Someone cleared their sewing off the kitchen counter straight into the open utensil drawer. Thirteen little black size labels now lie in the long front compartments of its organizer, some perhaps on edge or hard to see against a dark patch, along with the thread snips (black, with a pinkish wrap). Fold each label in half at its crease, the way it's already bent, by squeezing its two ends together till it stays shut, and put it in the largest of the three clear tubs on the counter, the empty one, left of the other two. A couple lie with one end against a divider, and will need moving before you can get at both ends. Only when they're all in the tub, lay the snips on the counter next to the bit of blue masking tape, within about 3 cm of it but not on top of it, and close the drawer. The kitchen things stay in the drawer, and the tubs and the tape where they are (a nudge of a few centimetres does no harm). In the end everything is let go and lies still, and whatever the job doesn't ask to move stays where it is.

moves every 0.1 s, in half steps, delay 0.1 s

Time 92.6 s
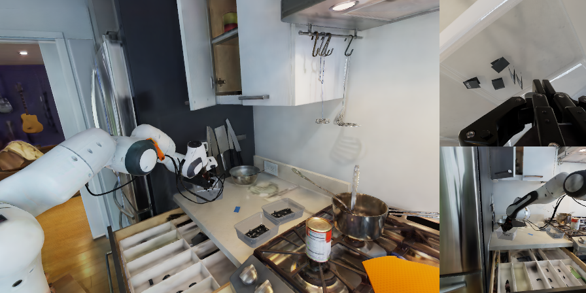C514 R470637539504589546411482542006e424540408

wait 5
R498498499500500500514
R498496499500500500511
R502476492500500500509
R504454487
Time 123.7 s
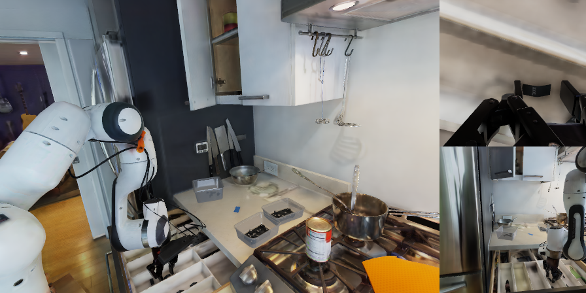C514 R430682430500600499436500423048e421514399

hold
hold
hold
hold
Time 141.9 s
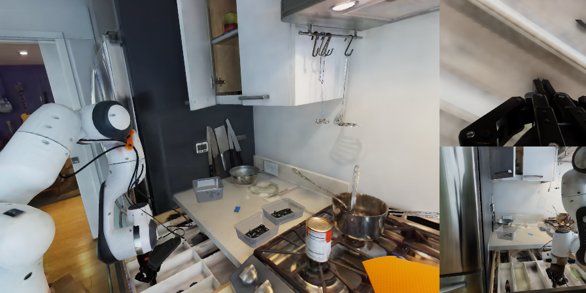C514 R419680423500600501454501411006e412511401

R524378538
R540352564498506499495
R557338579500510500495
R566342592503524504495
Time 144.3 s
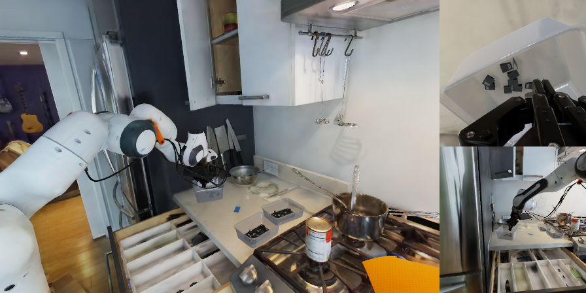C514 R470630525499594533405489529006e429525400

R503552535
R500534527
R499524520
R498522517
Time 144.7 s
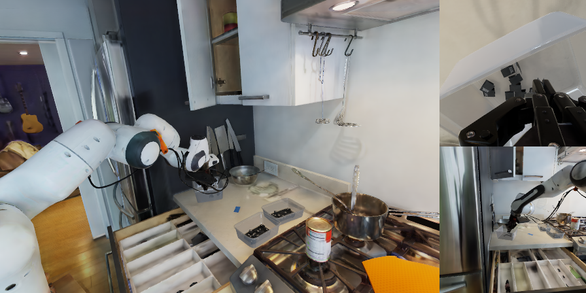C514 R471634527499594534405488529006e429531402

R497520514
R497522512
R495524511
R497518514
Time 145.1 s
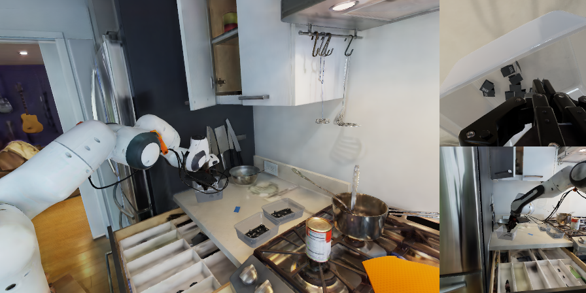C514 R470635527498595533405488529006e429533403

R504508515
R506494514
R508488511
R506486505
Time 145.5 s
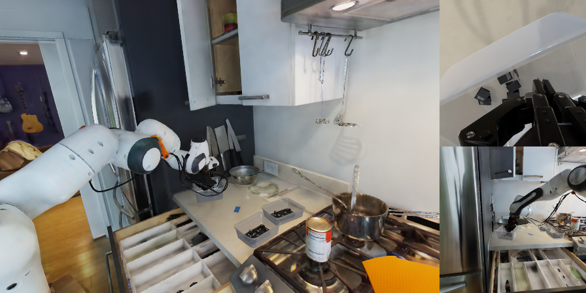C514 R470637529498594533405488530006e429536404

R502490501
R499496497
R495502496
R495502496
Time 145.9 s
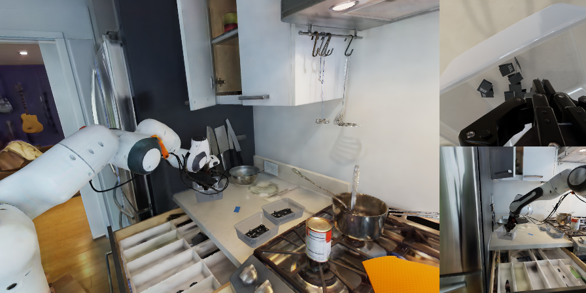C514 R471636530498594533405488530006e429536404

R495502496
R495502496
R495502496
R495502496
R497500496
R497500496
hold
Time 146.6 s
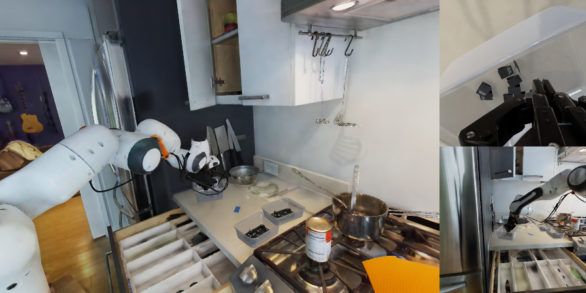C514 R471637529498594533406487530006e429536404

R501496498
R501496498
R501494498
R501494498500500500514
R501494498500500500511
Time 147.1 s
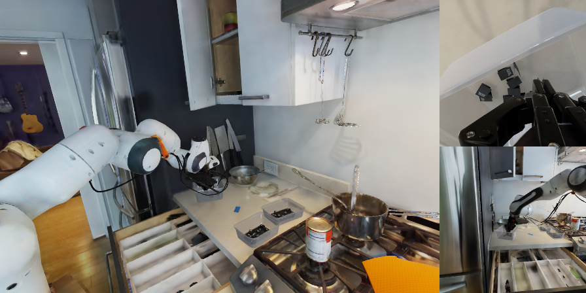C514 R471637529498594533406487530007e429536404

R505472498500500500509
R509452495
R510418471
R507394445
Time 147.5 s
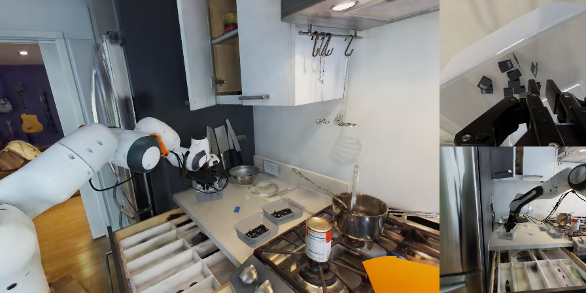C514 R472631530499594534406488531016e429531402

R496396394493494501500
R483408353491490500500
R464442318487480500500
R452470298486472497500
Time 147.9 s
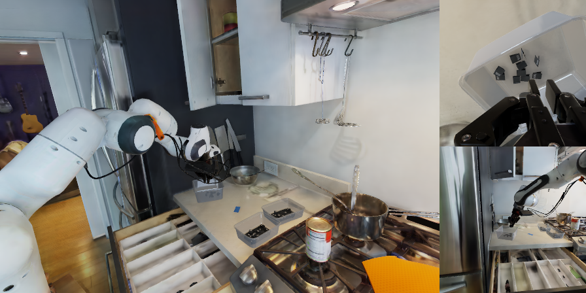C514 R474617516499595532405489529016e428515394

R442498291482464496535
R439514292481460493535
R435528299479456492531
R437534309479452492521
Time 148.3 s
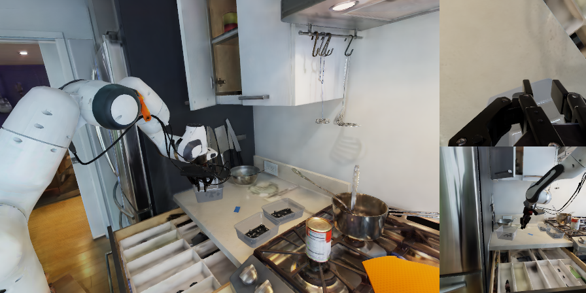C514 R468619486496598521401493514037e426498381

R440542317480450490513
R446546324480450490500
R449554331481452489500
R450560338483454489500
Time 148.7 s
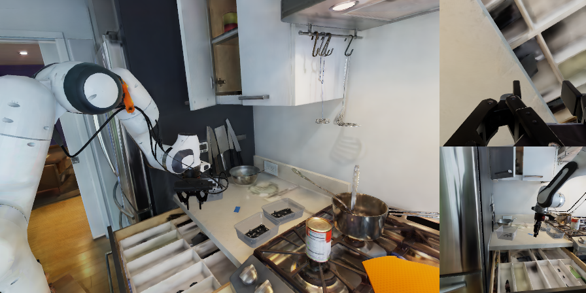C514 R461628458496600508400496494050e422489372

R453568346487458489500
R457576350489464490500
R463586357493472492500
R464594364496480494500
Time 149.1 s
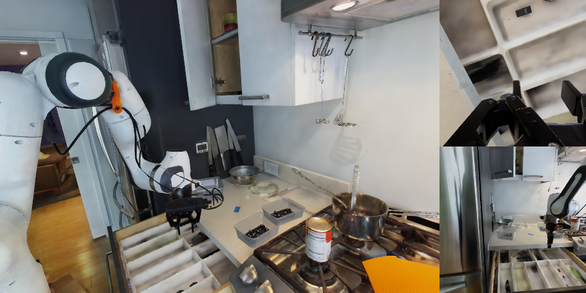C514 R454641433498600500402498479050e421487369

R468606384499484497500
R468620402503488499500
R471624437503492499500
R475626465502494501500
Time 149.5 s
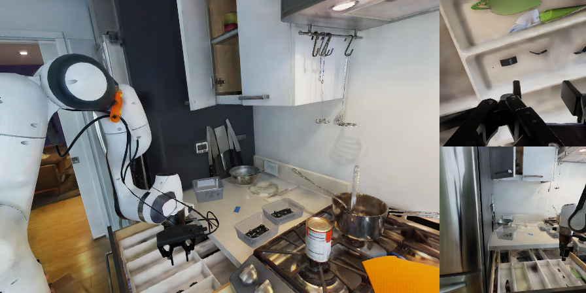C514 R450655412500600499403500475050e424491372

R482604496
R490586515502494501500
R500556527503494499500
R507536532503494499500
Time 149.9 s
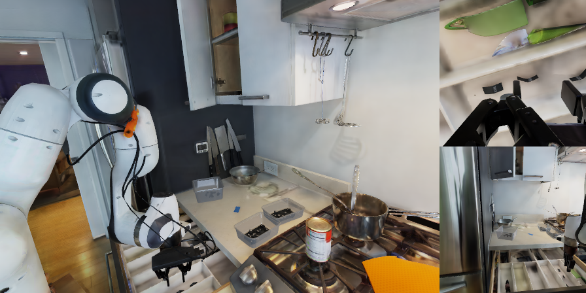C514 R447667407499600499403499475050e428498380

R508522533503494499500
R507516532503494499500
R505514531503494499500
R502516528
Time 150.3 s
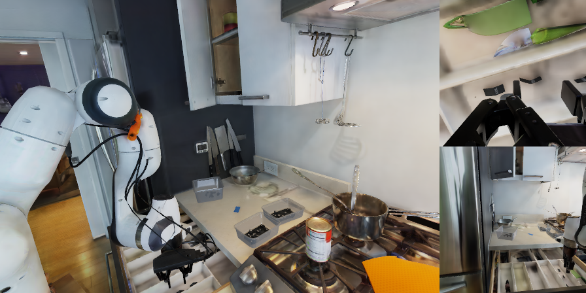C514 R448668408500600499403500474050e429501382

R502516523
R499514515
R500510509
R498504504
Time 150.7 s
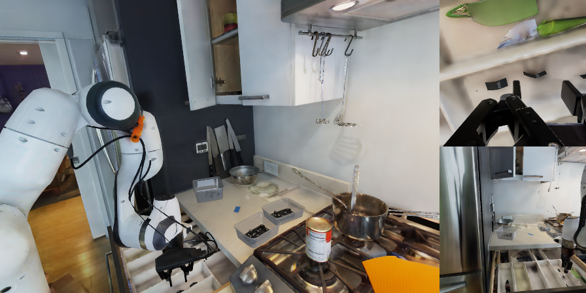C514 R448670411500600499404500472050e430502383

hold
R497496501
R498494499
R498494499
R498494499
R498494499
R498494499
R498494499
R498494499
R499508497500498500500
R499522493500494500500
R499540493500494500500
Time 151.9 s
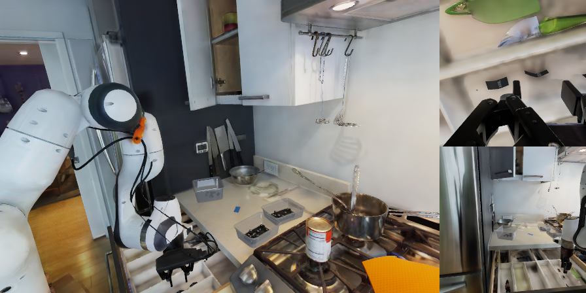C514 R448671412500600500404500472050e430504384

R500558491500492500500
R502562492500494500500
R506560496
R510552498
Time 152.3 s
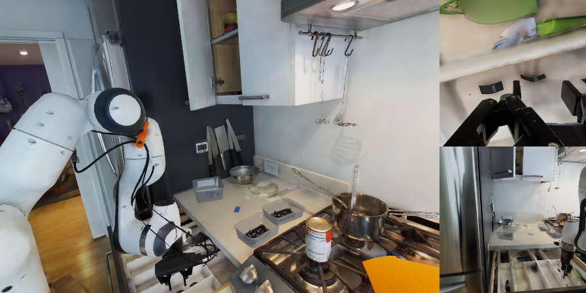C514 R447676411499600500404499470050e432507386

R513544500
R513532500
R513524500
R512520499
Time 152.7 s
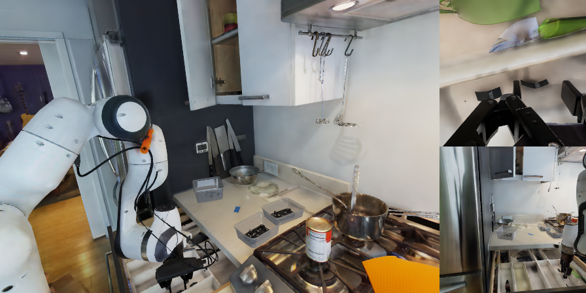C514 R447679411499600500405499470050e433511389

R512516499
R510516498
R508514497
R505512498
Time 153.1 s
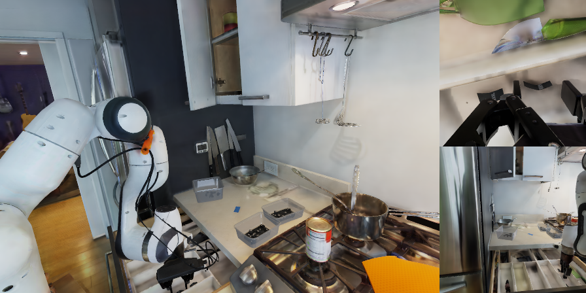C514 R448680411500600500405500470050e433512389

R503508499
R503502499
hold
hold
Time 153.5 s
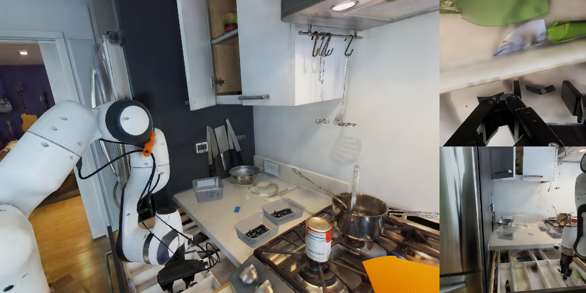C514 R448681411500600500405500468050e433513390

hold
hold
hold
hold
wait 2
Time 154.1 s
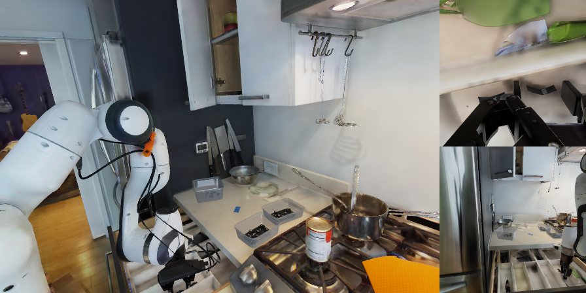C514 R449681411500600500405500469050e433513390

hold
R498498499500500500460
R498498499500500500460
R498498499500500500460
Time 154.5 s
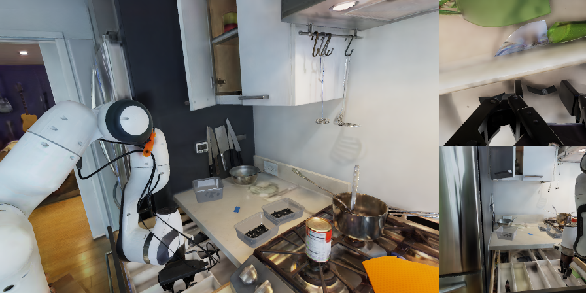C514 R449681411500600500405500469037e433513390

R498498499500500500463
R498498499500500500473
R496500498500500500483
R496500498500500500492
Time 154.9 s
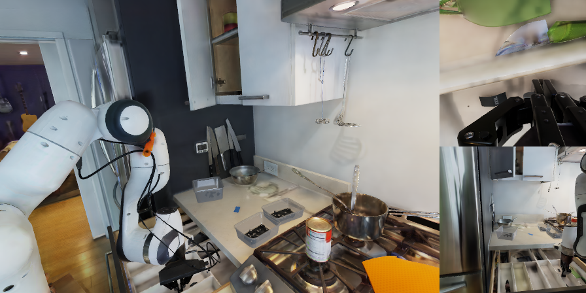C514 R449681411500600500405500469003e433513390

hold
hold
hold
hold
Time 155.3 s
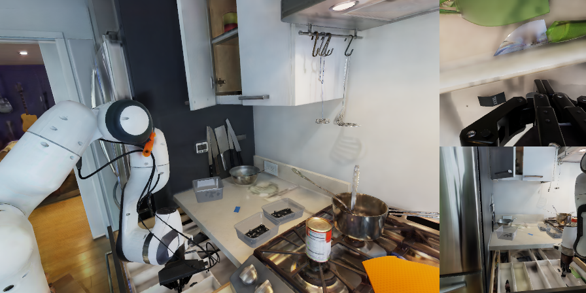C514 R448681411500600500405500469003e433513390

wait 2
R503476504
R504452506
R508410529
R510374547
R519352576
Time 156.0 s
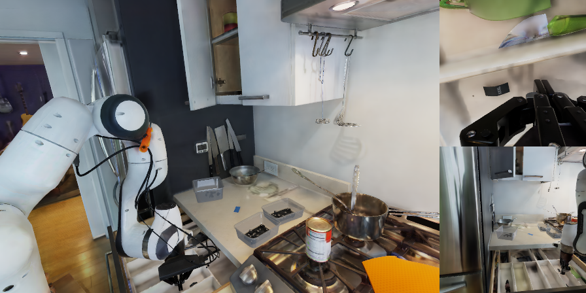C514 R449674415501600501405501468003e430506385

R526340593
R533346605500504500497
R539358617503504499497
R541376629505506498497
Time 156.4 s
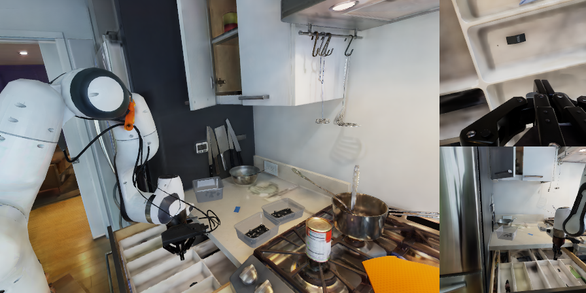C514 R452651431501600503405502470003e425493374

R543390639505506498497
R544402646508508497497
R547410654510508498497
R549418660510510498497
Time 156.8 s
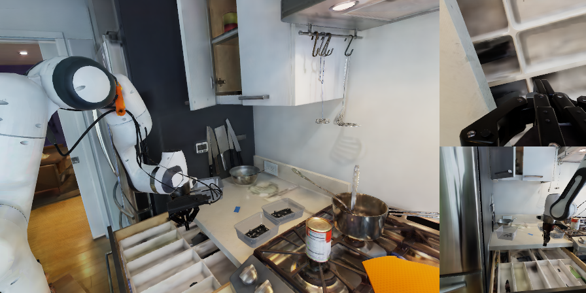C514 R457634452504600509404506472003e420488372

R551424665510512498497
R550434676509514500497
R549446682511516501497
R552462690508516502497
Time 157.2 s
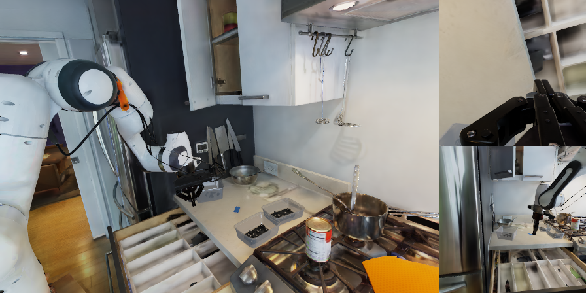C514 R463619475508599515404511476003e420491376

R557474693508516502497
R564494696506514501497
R570512699504514500497
R571548684503512499497
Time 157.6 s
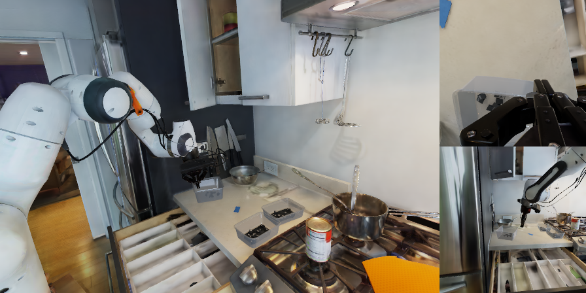C514 R467612500508598520403512480003e423501386

R570578667500510500497
R563610626498510499497
R559628593499510497497
R554616558499508497497
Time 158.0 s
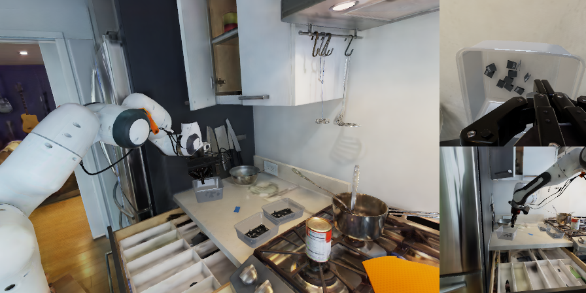C514 R470622520507597521402511481003e426519398

R547596532497508496497
R543564517498508495497
R539542510498508495497
R535522510499506493497
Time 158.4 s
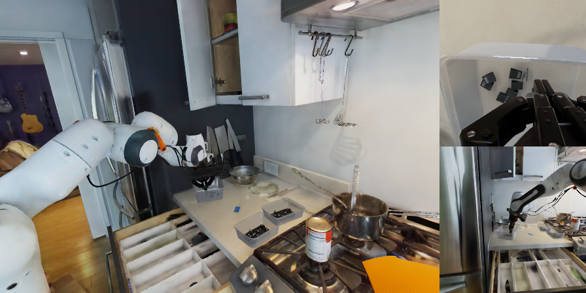C514 R472635522506598520402510482003e428531403

R533514510501506494497
R531512509501506494497
R530512506500506496497
R530512506500506496497
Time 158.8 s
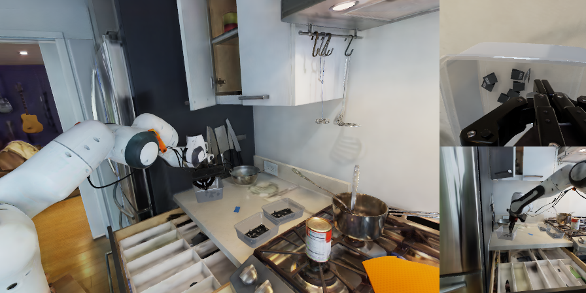C514 R472635522507598521402511482003e428532404

R531514504500506496497
R529512505500506496497
R522506506499506497497
R513500506
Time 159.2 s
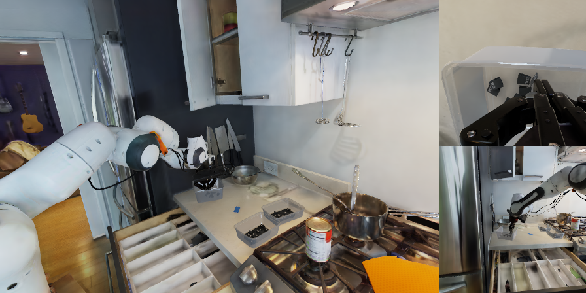C514 R475637523509597520402512484003e428534404

R505494504
R499492502
R496494500
R495496497
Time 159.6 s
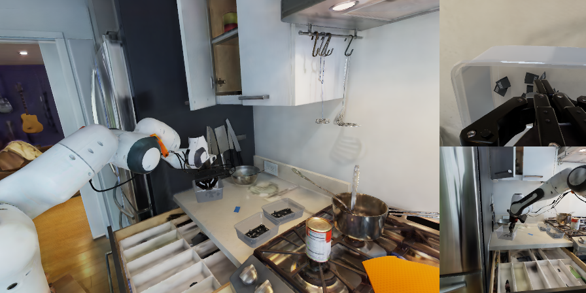C514 R477636524510597520402513485003e428536405

R495500496
R498502495
R498500495
R500500496
R500500496
R500500496
R500500496
R500500496
R500500496
R500500496
R499500497500500500514
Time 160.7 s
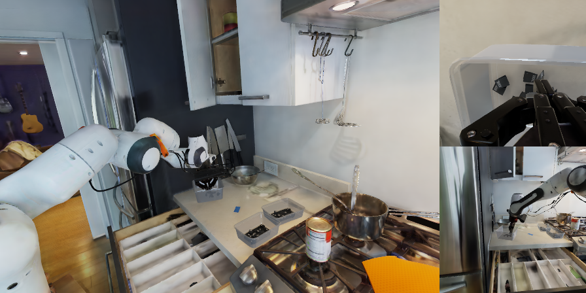C514 R476636523509598520402513485003e428536405

R499498497500500500513
R498474499500500500511
R499452502
R491416487
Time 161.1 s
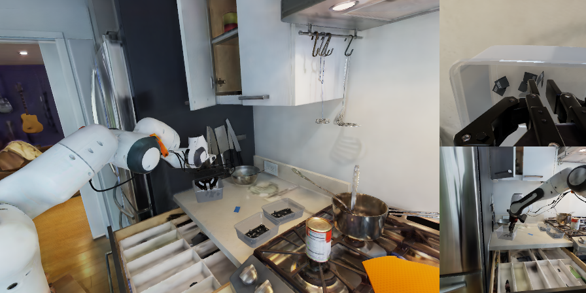C514 R476635524510597520402513485016e428534404

R483388467
R461386421499496502500
R442394378496494503500
R425424339494486504500
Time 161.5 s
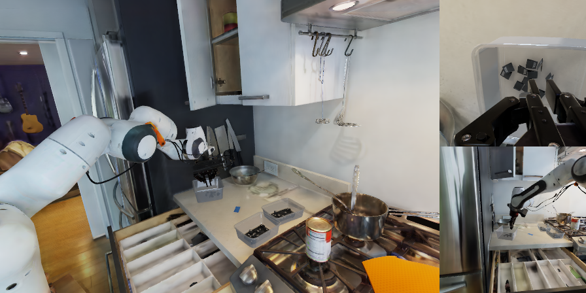C514 R475620519511597521402514484016e427521399

R414452311491480505500
R410480298489470504538
R407498294489464504538
R410512298489458504535
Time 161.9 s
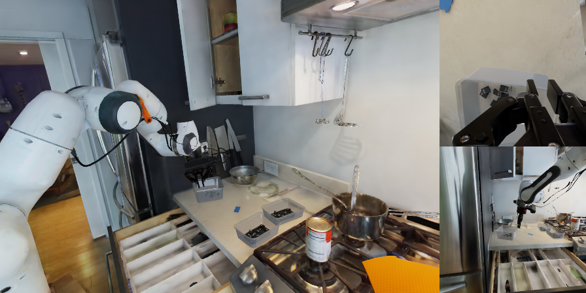C514 R466616495508599515405512472028e424500385

R410518305489454504525
R416524312489452504516
R419528320490450502507
R424536327490450502500
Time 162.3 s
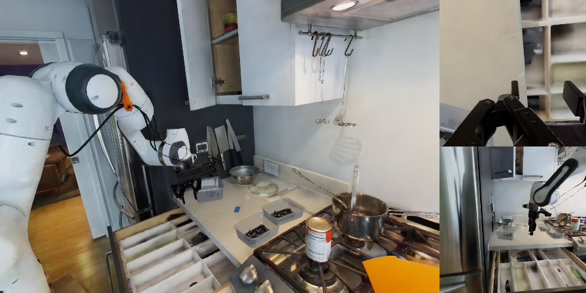C514 R454622467502600508413506451054e419489373

R426542333491452500500
R430550339493456501500
R431554344493460501500
R437564351496466500500
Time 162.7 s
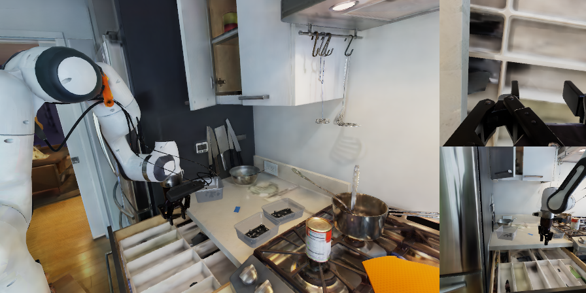C514 R444632441499600501426500433054e415483366

R441570357498472499500
R448582365502480496500
R451594372504486497500
R455608391505494498500
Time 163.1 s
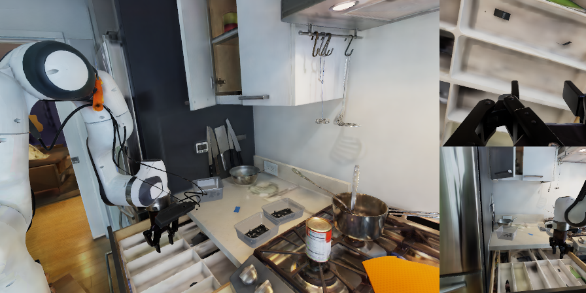C514 R436644418501600498434499425054e415484367

R453624410
R462626441
R473626464e500616665
R486608487
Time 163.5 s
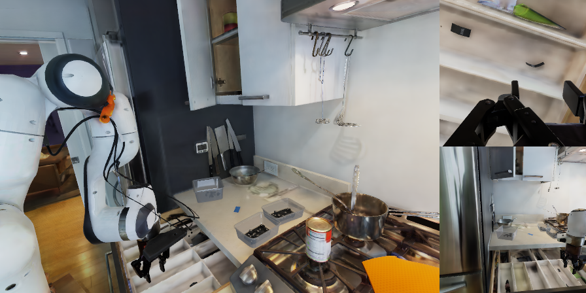C514 R429660404499600499434499425054e417491379

R499588502
R512558517
R518534522
R517518524
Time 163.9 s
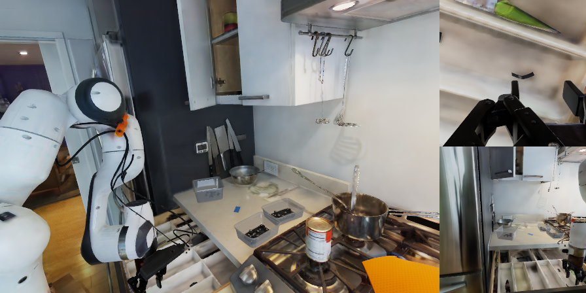C514 R427669401499600498435498424054e416501391

R515508525
R511506523
R506506519
R504506511
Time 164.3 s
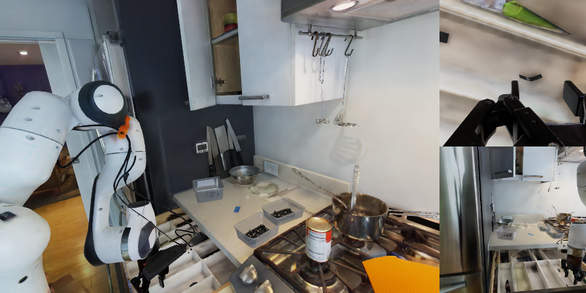C514 R429670404500600500435500424054e417503393

R500506504
hold
hold
hold
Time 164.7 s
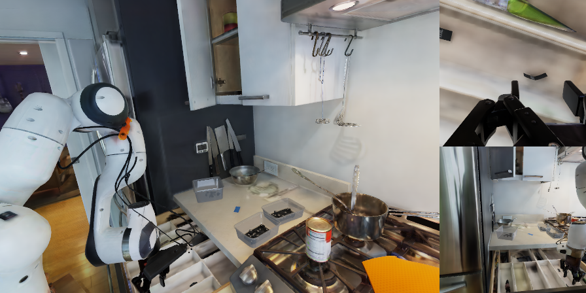C514 R429671404500600500435500424054e416504394

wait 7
R498510499
R497524501500504500500
R498542499
R498558499
